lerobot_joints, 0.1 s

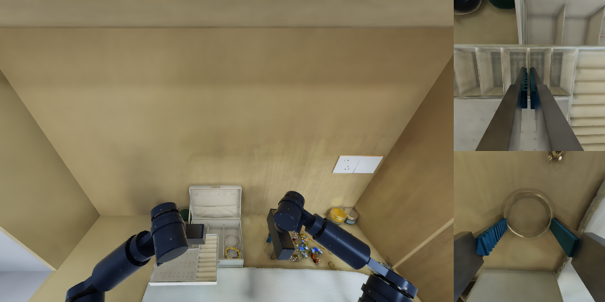R joints 139 -95 37 70 39 -100 -36, 489 -190 13, 1 9 -100, -100 -1 -1, 60. L joints -112 -104 153 -104 0 120 -64, 469 154 92, 26 0 -97, 1 -100 0, 3. Torso joints 556. Base. Camera 145 1 716, 85 0 -52, 0 -100 0
{"right_j1.pos": 139.2, "right_j2.pos": -95.0, "right_j3.pos": 36.8, "right_j4.pos": 70.3, "right_j5.pos": 39.0, "right_j6.pos": -99.9, "right_j7.pos": -36.3, "right_grip.pos": 65, "left_j1.pos": -112.3, "left_j2.pos": -104.1, "left_j3.pos": 153.0, "left_j4.pos": -103.7, "left_j5.pos": -0.4, "left_j6.pos": 119.6, "left_j7.pos": -64.4, "left_grip.pos": 3, "t1.pos": 556.5, "forward.pos": 0.0, "left.pos": 0.0, "turn_left.pos": 0.0}

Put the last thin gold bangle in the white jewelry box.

{"right_j1.pos": 145.3, "right_j2.pos": -100.4, "right_j3.pos": 37.3, "right_j4.pos": 64.6, "right_j5.pos": 41.7, "right_j6.pos": -101.7, "right_j7.pos": -34.3, "right_grip.pos": 58, "left_j1.pos": -112.3, "left_j2.pos": -104.1, "left_j3.pos": 153.0, "left_j4.pos": -103.7, "left_j5.pos": -0.4, "left_j6.pos": 119.6, "left_j7.pos": -64.4, "left_grip.pos": 0, "t1.pos": 556.5, "forward.pos": 0.0, "left.pos": 0.0, "turn_left.pos": -0.1}
